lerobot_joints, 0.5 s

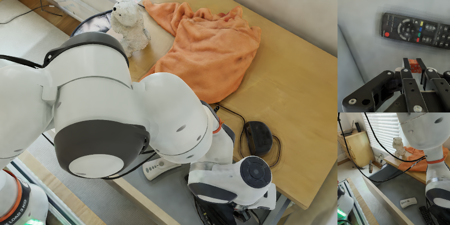R joints -35 48 -8 -115 18 160 -44, 389 -409 -126, -3 0 -100, 25 97 -1, 15. Camera 131 -400 912, 33 28 -90, 65 -76 0
{"j1.pos": -35.1, "j2.pos": 47.6, "j3.pos": -8.3, "j4.pos": -114.9, "j5.pos": 18.4, "j6.pos": 160.2, "j7.pos": -44.1, "grip.pos": 17}

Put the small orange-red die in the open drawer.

{"j1.pos": -39.8, "j2.pos": 61.4, "j3.pos": -4.2, "j4.pos": -102.7, "j5.pos": 19.1, "j6.pos": 163.6, "j7.pos": -45.7, "grip.pos": 0}
